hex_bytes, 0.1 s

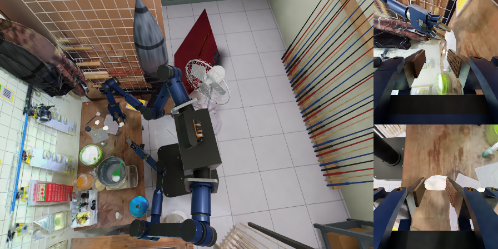R -503 1418 529, 10 89 -44, -98 2 -18, 36. L -402 1345 362, -73 18 66, 26 97 2, 41. Camera 1516, 0 94 34, 100 0 0

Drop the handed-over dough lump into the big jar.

84F7D68198618096FF8FA84E8608CE7AB875888796
